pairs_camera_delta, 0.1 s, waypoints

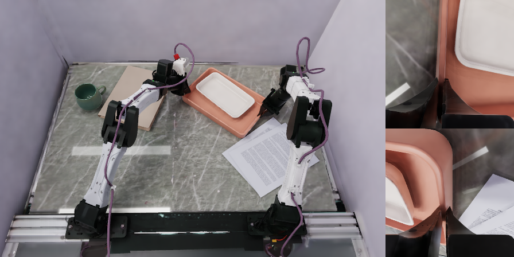R 295 -63 1139, -24 33 91, 74 67 -5, 7. L -21 -179 1205, 63 -19 75, 76 32 -56, 8. Camera 966, 2 -52 -85

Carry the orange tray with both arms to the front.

R: position x=-4 y=-10 z=-56 rotation rx=+0.4 ry=+0.5 rz=-0.1 grip=-7 | L: position x=-5 y=-6 z=-54 rotation rx=+0.2 ry=+0.0 rz=-0.1 grip=-8
